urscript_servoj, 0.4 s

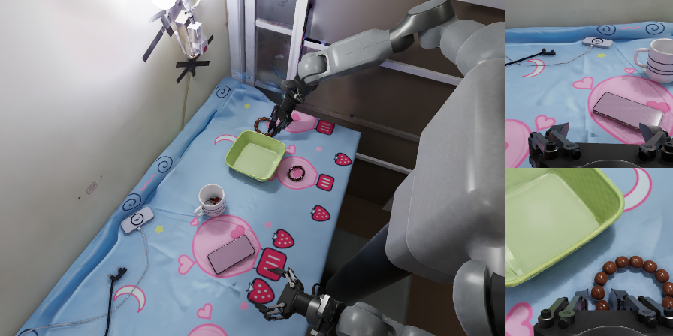R joints -30 25 -33 75 38 -20 -34, 475 -366 14, 29 35 -89, 76 -65 0, 30. L joints 111 -75 -31 -125 -8 19 0, 302 211 129, 82 -12 -57, -15 -99 0, 89. Camera 266 370 979, 19 -49 -85, -93 -37 1
servoj([-0.5318, 0.4345, -0.5789, 1.3052, 0.6617, -0.3450, -0.5972]) # right
rq_move(170) # right
servoj([1.9418, -1.3032, -0.5481, -2.1820, -0.1323, 0.3338, -0.0017]) # left
rq_move(0) # left

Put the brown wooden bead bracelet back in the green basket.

servoj([-0.5321, 0.4405, -0.5814, 1.2994, 0.6567, -0.3393, -0.5948]) # right
rq_move(255) # right
